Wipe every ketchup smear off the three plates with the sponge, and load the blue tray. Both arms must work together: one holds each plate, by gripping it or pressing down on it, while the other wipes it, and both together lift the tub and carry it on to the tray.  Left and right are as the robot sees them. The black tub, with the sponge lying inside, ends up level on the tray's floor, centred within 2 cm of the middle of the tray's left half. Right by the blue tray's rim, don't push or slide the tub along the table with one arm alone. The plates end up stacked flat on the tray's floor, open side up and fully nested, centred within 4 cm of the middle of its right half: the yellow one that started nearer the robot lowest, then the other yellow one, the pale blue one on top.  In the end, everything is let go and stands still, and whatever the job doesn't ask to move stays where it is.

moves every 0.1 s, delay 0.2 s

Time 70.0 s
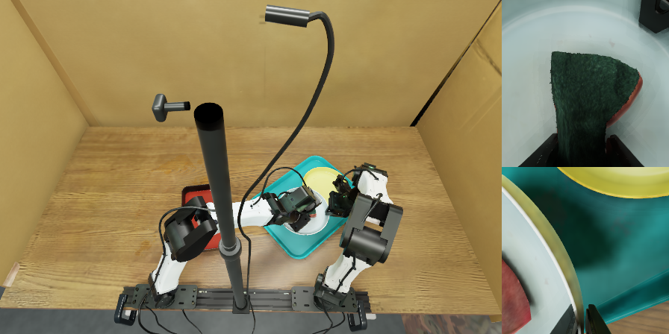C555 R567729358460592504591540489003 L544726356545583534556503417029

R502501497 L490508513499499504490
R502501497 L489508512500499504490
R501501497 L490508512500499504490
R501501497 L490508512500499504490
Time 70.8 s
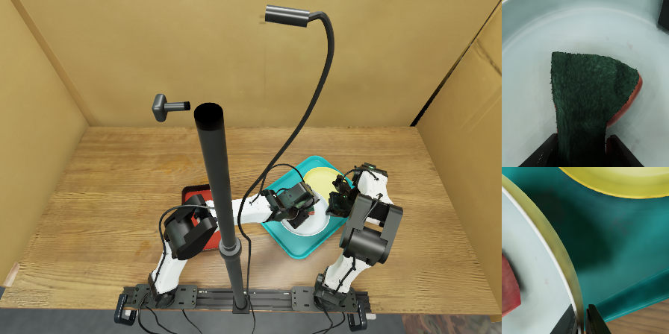C555 R567729358461592504592539491003 L543727359543584534557504418029

L496505501
L497505500
L497504500
L497504500
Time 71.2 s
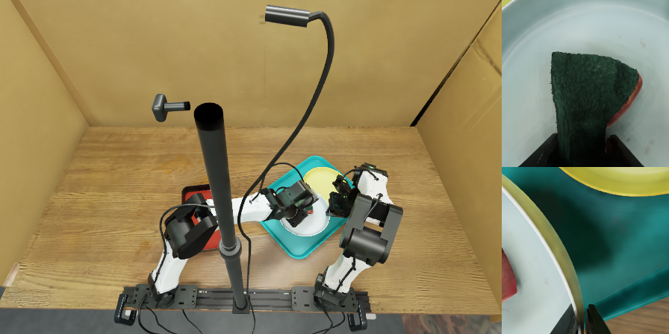C555 R567729357461592503592539491003 L542727360543584534556504418029

R499502500 L500492500
R499503500 L503481500
R499504500 L508470501
R501506501 L514460502
R502508500 L517451502503500495490
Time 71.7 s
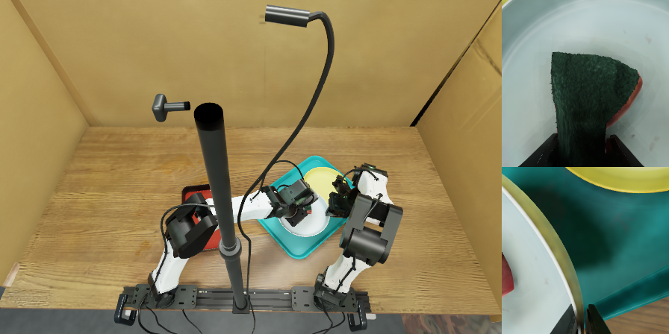C555 R566728357460591503591540491003 L540726360538587531556505418029

R504510500 L519445502504500493490
R505512499498500497498 L509445501504500493490
R506512500498500496498 L499449499504500493490
R515512512498502496498 L488453498503500493490
